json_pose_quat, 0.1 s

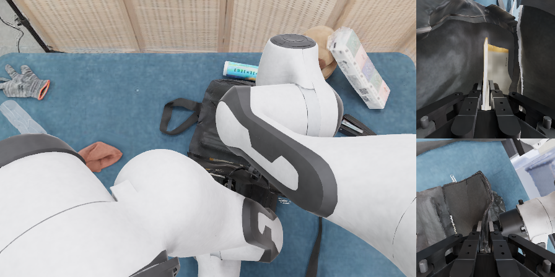R 348 -91 193, -39 3 -92, -81 48 35, 7. L 380 -36 44, 86 -9 -50, 50 -5 87, 8. Camera 160 13 884, 36 2 -93, 5 -100 0
{"right": {"position": [0.348, -0.091, 0.193], "rotation": [0.164, 0.499, -0.844, -0.112], "gripper": 0.007}, "left": {"position": [0.380, -0.036, 0.044], "rotation": [0.372, 0.642, 0.580, 0.336], "gripper": 0.008}}

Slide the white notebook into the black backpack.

{"right": {"rotation": [0.163, 0.499, -0.844, -0.112], "gripper": 0.000}, "left": {"gripper": 0.003}}
